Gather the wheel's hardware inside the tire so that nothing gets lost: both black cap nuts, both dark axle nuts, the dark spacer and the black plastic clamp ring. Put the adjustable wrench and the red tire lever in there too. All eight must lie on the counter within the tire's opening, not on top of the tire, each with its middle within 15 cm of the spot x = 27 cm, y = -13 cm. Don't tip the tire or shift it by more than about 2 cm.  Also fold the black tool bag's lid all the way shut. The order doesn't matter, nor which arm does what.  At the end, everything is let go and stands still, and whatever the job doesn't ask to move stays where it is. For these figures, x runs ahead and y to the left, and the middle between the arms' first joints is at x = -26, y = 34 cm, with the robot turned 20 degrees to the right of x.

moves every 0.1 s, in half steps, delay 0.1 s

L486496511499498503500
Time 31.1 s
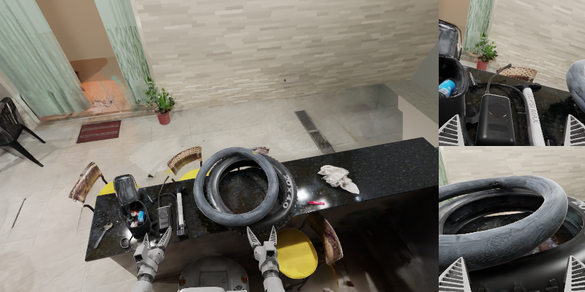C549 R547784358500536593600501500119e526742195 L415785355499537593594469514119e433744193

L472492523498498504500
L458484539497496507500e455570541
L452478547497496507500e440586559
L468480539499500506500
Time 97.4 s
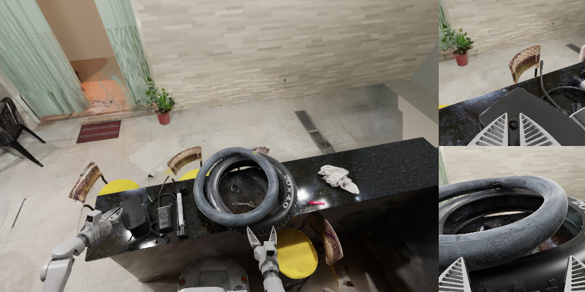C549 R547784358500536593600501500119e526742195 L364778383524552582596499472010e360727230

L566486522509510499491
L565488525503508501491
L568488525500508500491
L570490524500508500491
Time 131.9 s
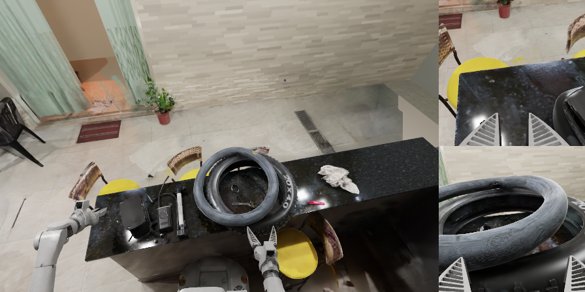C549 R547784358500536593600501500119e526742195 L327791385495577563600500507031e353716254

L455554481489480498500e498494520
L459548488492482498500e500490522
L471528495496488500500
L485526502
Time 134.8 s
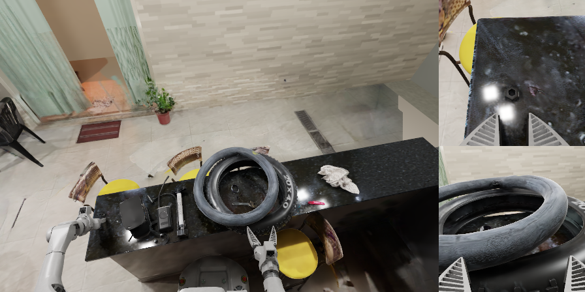C549 R547784358500536593600501500119e526742195 L317819383491586550598500518031e354715269

hold
hold
hold
hold
hold
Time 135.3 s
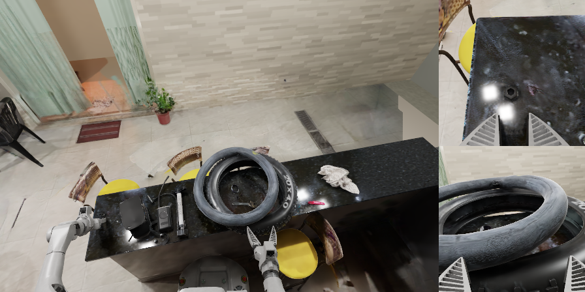C549 R547784358500536593600501500119e526742195 L317820383491586549598500518031e354716269

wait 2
L497492507506498501500
L496486512510498501500
L496490517513498501500
L495494522513498501500e503542479
L496500527509498499500e503536501
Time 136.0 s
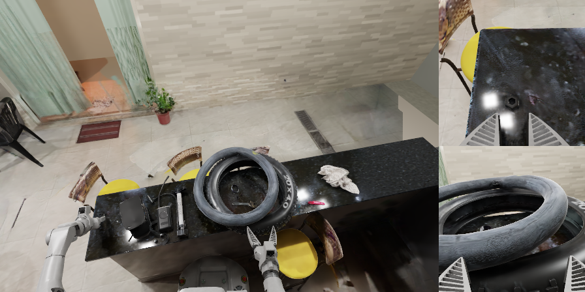C549 R547784358500536593600501500119e526742195 L315817387488582556598501519031e354719267

L504502533505500497500
L497498528
L493494526
L495500518
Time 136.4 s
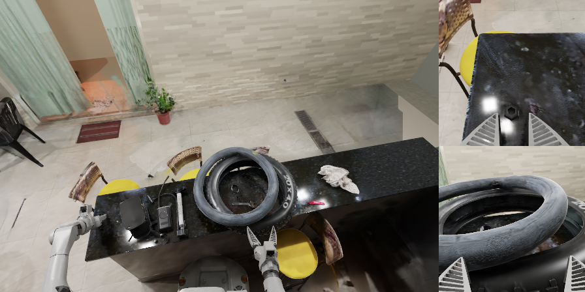C549 R547784358500536593600501500119e526742195 L316819390489582556598500519031e354723269

L497500514e503518508
L498500511e503520505
L505504508
L503502508
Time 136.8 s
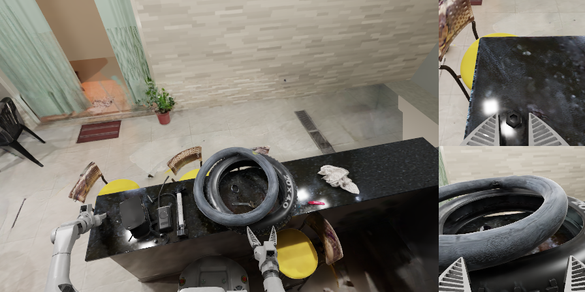C549 R547784358500536593600501500119e526742195 L315820392489581557598500519031e355725270

L500502504
L499498503502500499469
L501500502502500499469
L499498503502500499484
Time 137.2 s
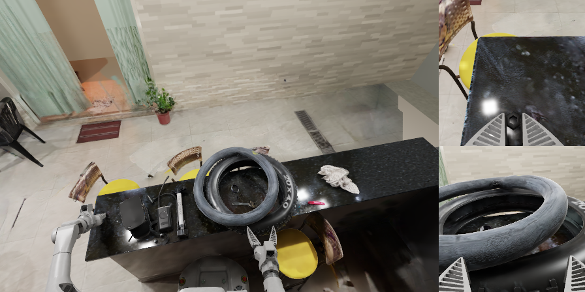C549 R547784358500536593600501500119e526742195 L315820392489581557598500520016e355725270

L499498503500500500484
L498498501500500500484
L500492496
L501486490
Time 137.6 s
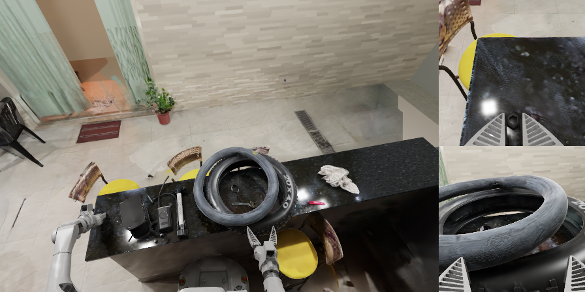C549 R547784358500536593600501500119e526742195 L315819392489581558598500520016e355725269

L507476477
L510468467
L516448459502508499490e497490447
L521430456504514500490e498486433
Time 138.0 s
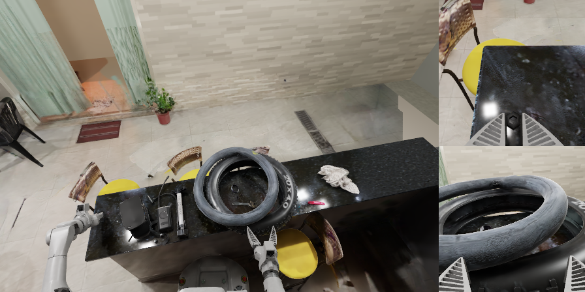C549 R547784358500536593600501500119e526742195 L315808389490579560598499518016e354723263

L525446458503514501490
L527466464500510500490
L525464472502508499490
L523456476503510501490
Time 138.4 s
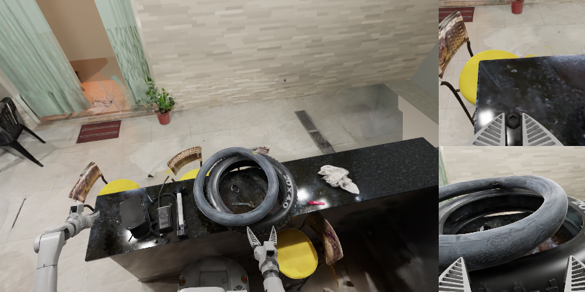C549 R547784358500536593600501500119e526742195 L319795384494576564599499510016e354721253

L527446476503510501490
L532438475503510501490
L523466483502506499490e501482476
L511498491e501486490
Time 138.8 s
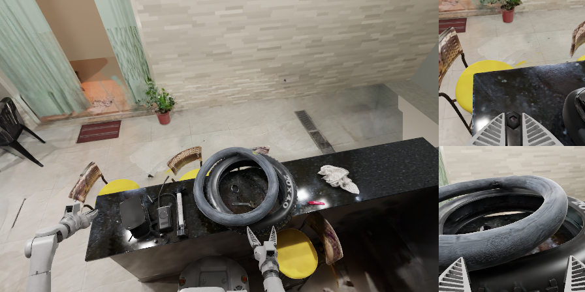C549 R547784358500536593600501500119e526742195 L324784380498575567600499504016e354719248

L505508497
hold
L504496502
L504496502
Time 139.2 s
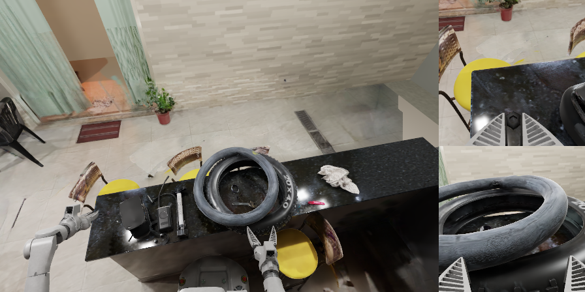C549 R547784358500536593600501500119e526742195 L324785380498575566600499504016e354718247

hold
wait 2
L519496504503506501490
L538492507504510500490
L559492510507516500490
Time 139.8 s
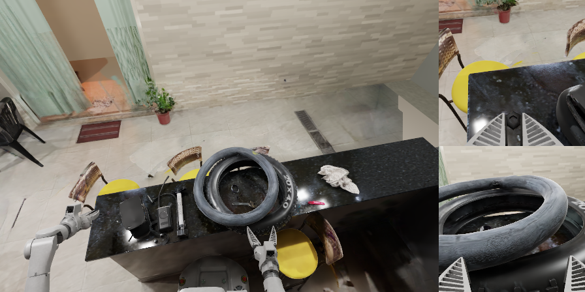C549 R547784358500536593600501500119e526742195 L330783381501573568600499499016e355719245

L569492511509518499490
L556494507507516500490
L555494508507516500490e502496485
L563492510508518502490e502498485
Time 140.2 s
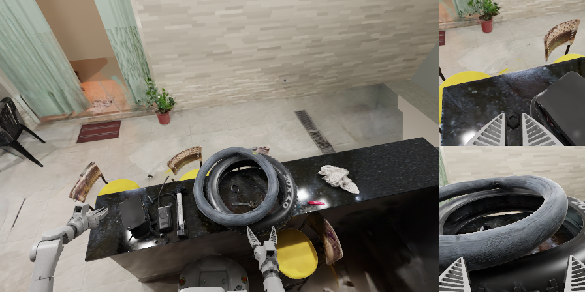C549 R547784358500536593600501500119e526742195 L340781383508569572599500489016e355720243

L575494509509518499490
L575494509506516498490
L573496510506514498490
L574494512506514498490
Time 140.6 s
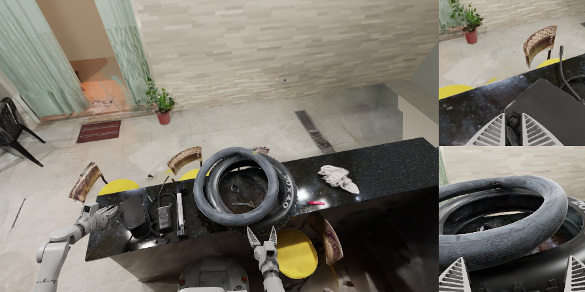C549 R547784358500536593600501500119e526742195 L356780386518565574597500477016e356721241

L572494513505512497490
L575492514503510498490
L573492515503508498490
L572494513503508498490
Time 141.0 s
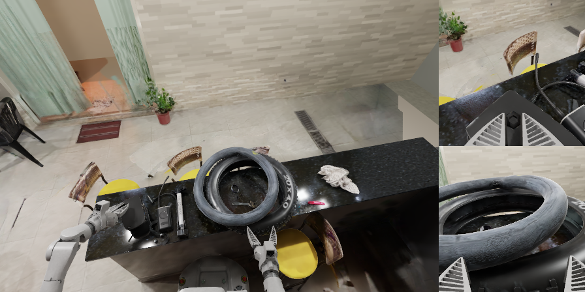C549 R547784358500536593600501500119e526742195 L371779389524563574595499470016e356722242

L571496512503508498490
L571496512503510498490
L572494513503510498490
L573492515504508500490
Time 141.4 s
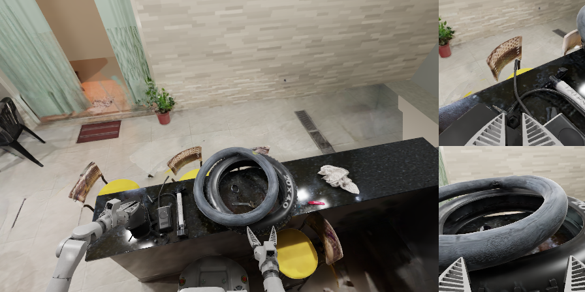C549 R547784358500536593600501500119e526742195 L384779390529562573594498465016e356724244

L573492515504508500490
L573492515506510498490
L572490516506510498490
L573492515503510498490
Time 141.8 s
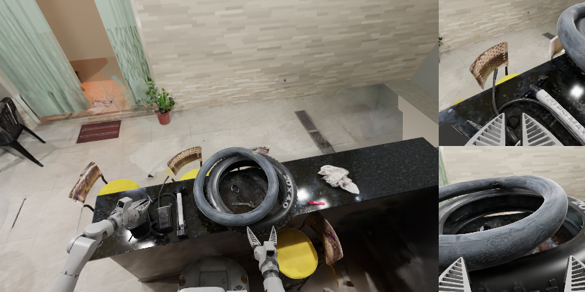C549 R547784358500536593600501500119e526742195 L398778393534559573591498459016e355725248

L573490515503510498490
L573488518506510498490e498508530
L572490516506508498490e499508532
L571486519506508498490
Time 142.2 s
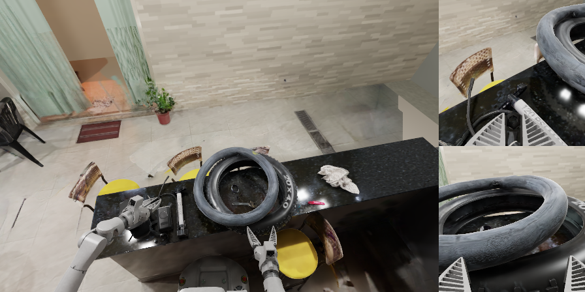C549 R547784358500536593600501500119e526742195 L415778395540557572588498453016e355725255

L573488518506510498490
L571488519506510498490
L572488516504510500490
L573486518504510500490
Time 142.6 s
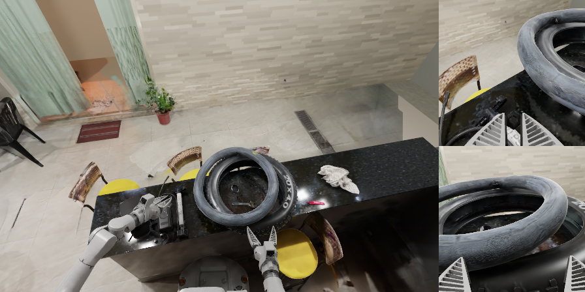C549 R547784358500536593600501500119e526742195 L428778397545555571585497448016e354725261

L569484520506510498490e504514543
L568482521508508497490e506526543
L569478523509508499490
L569478523507508500490
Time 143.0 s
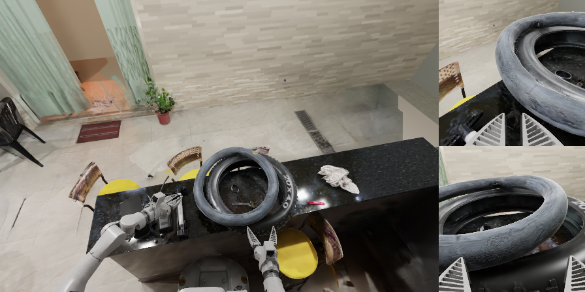C549 R547784358500536593600501500119e526742195 L444778400550553568581497442016e355727271

L571476521508508497490e511528550
L570474524508508497490e515540550
L571482521506508498490
L569480523509508499490
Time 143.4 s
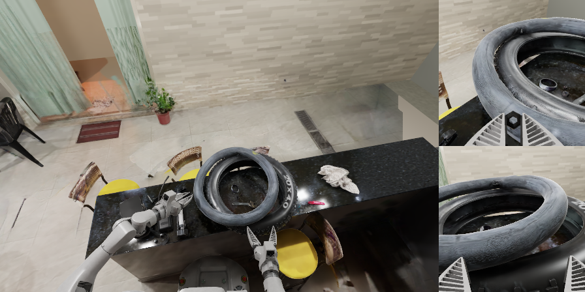C549 R547784358500536593600501500119e526742195 L459777403555550567578498437016e358732281

L571484521509510499490
L571492519506510498490
L569494520506508498490
L570498517506508498490
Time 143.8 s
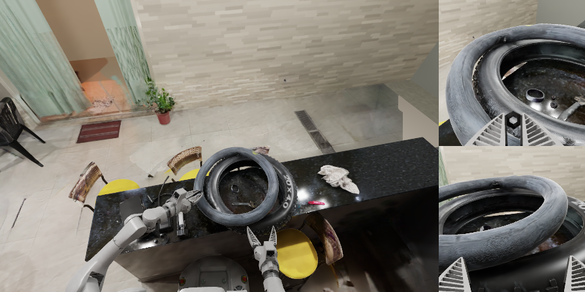C549 R547784358500536593600501500119e526742195 L473777405560547564573499432016e363739291

L569500515504508500490
L569504515499504503490
L569506515496500505490e556544562
L572506513496500505490e564542564
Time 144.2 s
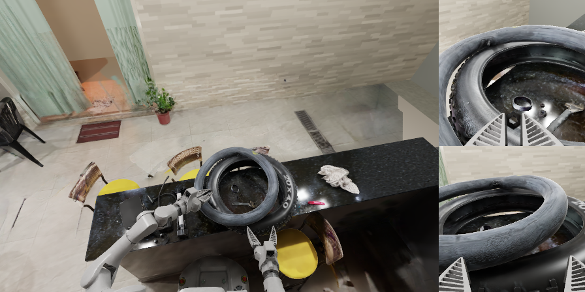C549 R547784358500536593600501500119e526742195 L485779407561549563572499431016e371744300

L575512509491498508490
L571516512488494510490
L575512507486494511490
L578518503486494511490
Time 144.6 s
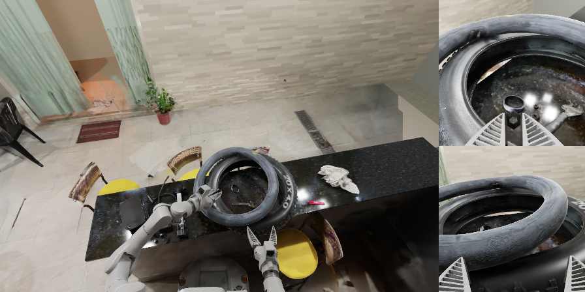C549 R547784358500536593600501500119e526742195 L499784409553559561576499435016e388750315

L579522502486494511490e588488572
L578526500486494511490e581472567
L565516516489490512490
L570518510488492510490
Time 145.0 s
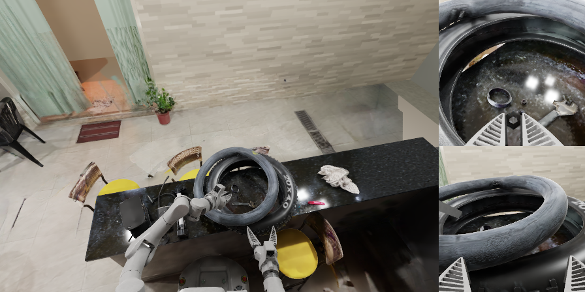C549 R547784358500536593600501500119e526742195 L511790410545569558580499439016e404749326

L574526500488496510490e581462548
L570532503486494511490e575446547
L558530517488490510490
L560530516488490510490
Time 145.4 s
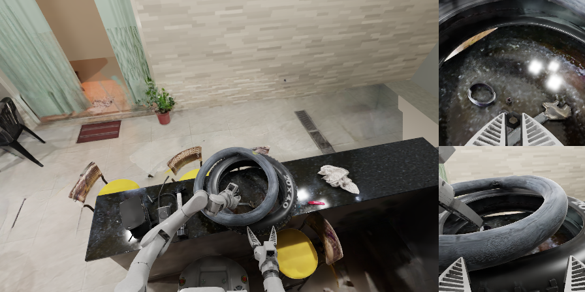C549 R547784358500536593600501500119e526742195 L524798410536578552582499443016e419742334

L555540515491496508490e567448526
L546544520e551460517
L533542526501498502490
L522528517
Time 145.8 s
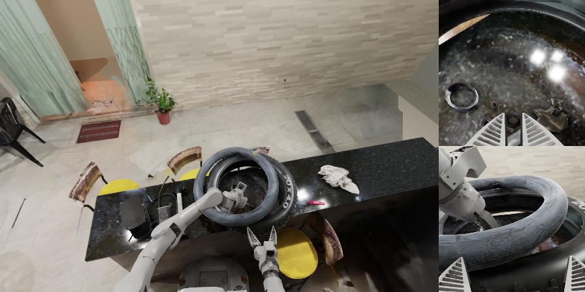C549 R547784358500536593600501500119e526742195 L533809413532581549584500445016e431735337

L517524513
L511528514
L509528513
L507522515
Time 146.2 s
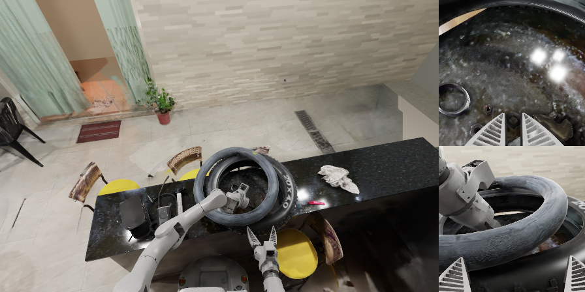C549 R547784358500536593600501500119e526742195 L535814415532581549584500445016e435734338

L508516512
L505512508
L504510507
L503510508
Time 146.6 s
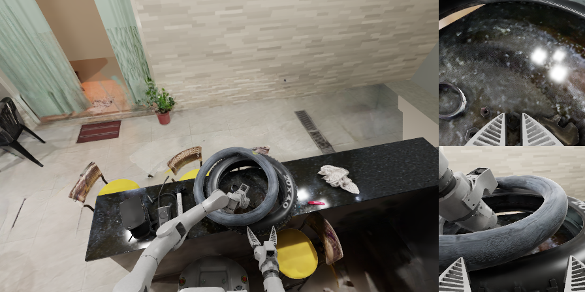C549 R547784358500536593600501500119e526742195 L536817416532581549584500445016e436733338

L505510508
L505508508
L504506507
L503504505500500500514
